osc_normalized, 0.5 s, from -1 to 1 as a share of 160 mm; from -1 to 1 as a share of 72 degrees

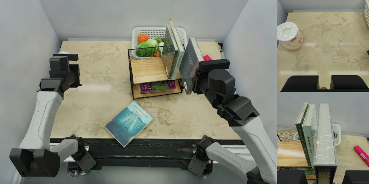R 243 -218 323, 90 14 -40, 15 -99 0, 17. L 295 309 216, 73 1 -69, 1 -100 -1, 0. Camera -158 14 939, 49 0 -87, 1 -100 1

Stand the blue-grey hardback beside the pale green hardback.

[0.360, 0.110, -0.064, -0.004, 0.004, 0.000, 1.00, 0.000, 0.000, 0.000, 0.000, 0.000, 0.000, 1.00]
